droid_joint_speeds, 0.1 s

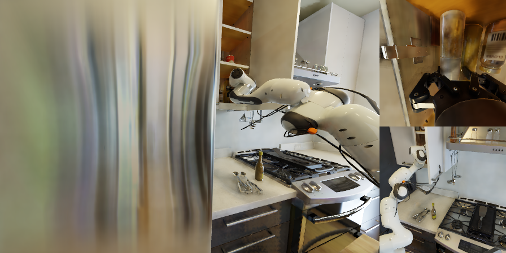R joints -139 -40 109 -50 -13 143 49, 827 -30 682, 78 -61 -9, 62 79 -1, 72. Camera -61 706 444, 94 -34 -9, -33 -94 2

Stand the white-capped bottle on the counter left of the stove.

[0.00, 0.00, 0.00, 0.00, 0.00, 0.00, 0.00, 0.65]
